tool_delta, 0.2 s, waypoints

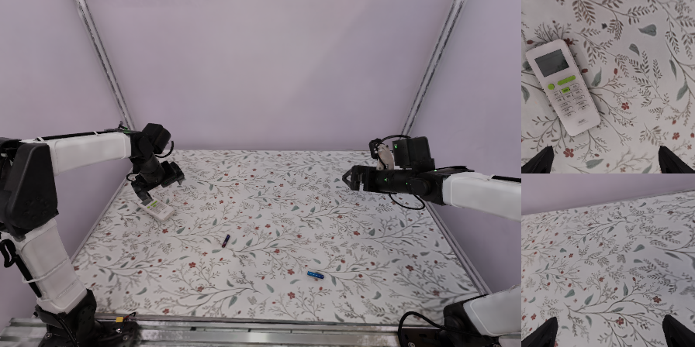R 280 489 544, -33 60 73, 94 29 19, 91. L -318 549 575, -3 95 32, 81 -16 56, 91. Camera 653, -1 65 76, 100 2 0

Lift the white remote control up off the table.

L512481513511486482500
